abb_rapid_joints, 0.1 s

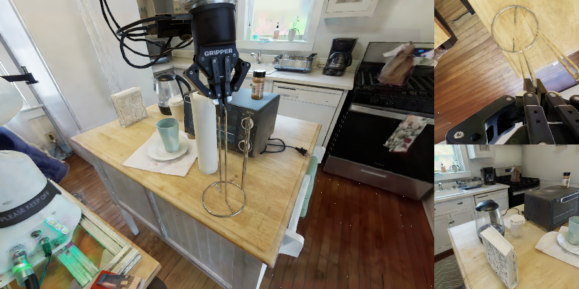R joints -51 -16 4 -132 -11 118 82, 297 -374 306, -9 -16 -98, 83 -55 1, 6. Camera 8 -539 448, 70 43 -56, 51 -86 -2
MoveAbsJ [-50.9,-16.1,3.7,-131.6,-10.9,117.9,82.1], vmax, fine, tool0;
g_MoveTo 6.4;

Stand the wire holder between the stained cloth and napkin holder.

MoveAbsJ [-50.6,-16.9,3.4,-128.9,-9.9,113.8,80.2], vmax, fine, tool0;
g_MoveTo 0.1;
